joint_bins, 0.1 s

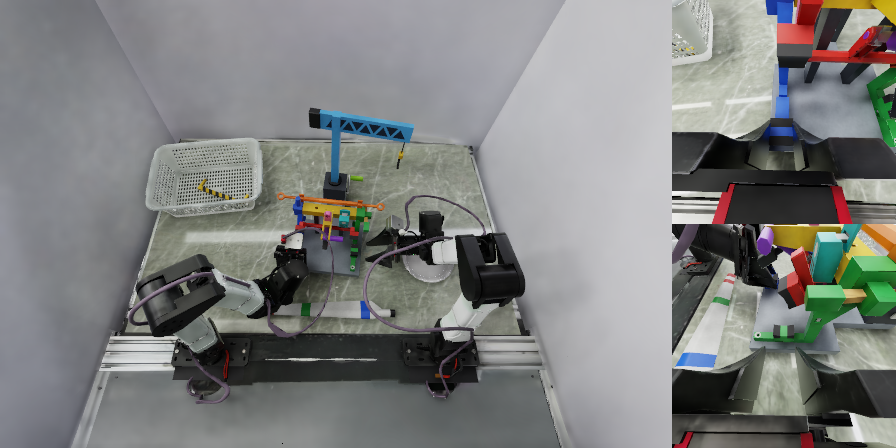R joints 4 99 32 19 -76 -46, 277 -125 64, 8 98 -18, 100 -8 -1, 48. L joints -57 93 22 41 -46 -23, 273 94 44, 93 -10 -35, -11 -99 2, 32. Camera -150 -2 952, 50 -2 -86, 0 -100 2

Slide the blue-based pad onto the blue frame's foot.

128 128 128 128 128 128 142 130 129 129 129 130 129 0
